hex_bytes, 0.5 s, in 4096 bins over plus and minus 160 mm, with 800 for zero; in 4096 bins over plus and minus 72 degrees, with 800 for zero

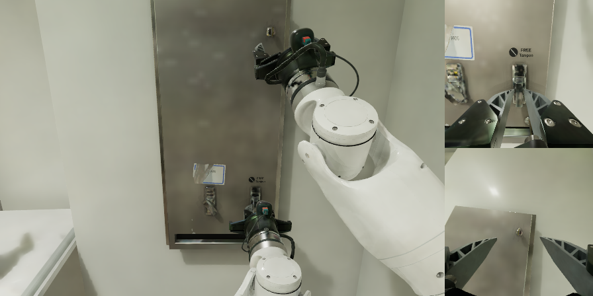R 123 -21 641, -13 -46 88, 98 -18 5, 78. L 90 389 705, 0 0 100, 100 1 0, 17. Camera 550, 0 30 96, 100 0 0

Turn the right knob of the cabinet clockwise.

8008008008008008000027FA7FA7F5803804822E68
